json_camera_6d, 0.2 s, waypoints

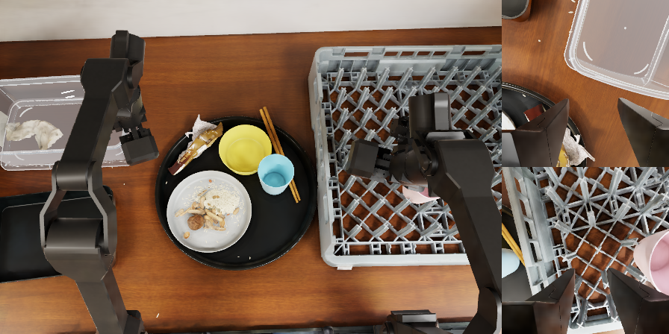R 255 9 781, -6 6 100, 97 24 4, 29. L -246 -82 864, -19 23 95, -35 -92 15, 45. Camera 905, 0 -37 -93
{"right": {"position": [0.255, 0.009, 0.781], "rotation": [0.240, -0.968, 0.076, 0.969, 0.244, 0.043], "gripper": 0.029}, "left": {"position": [-0.246, -0.082, 0.864], "rotation": [-0.916, 0.306, -0.258, -0.351, -0.925, 0.147], "gripper": 0.045}}

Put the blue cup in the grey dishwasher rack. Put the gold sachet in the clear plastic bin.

{"right": {"position": [0.185, 0.007, 0.803], "rotation": [0.235, -0.968, 0.081, 0.970, 0.240, 0.047], "gripper": 0.032}, "left": {"position": [-0.176, -0.073, 0.860], "rotation": [-0.828, 0.503, -0.248, -0.543, -0.830, 0.129], "gripper": 0.046}}
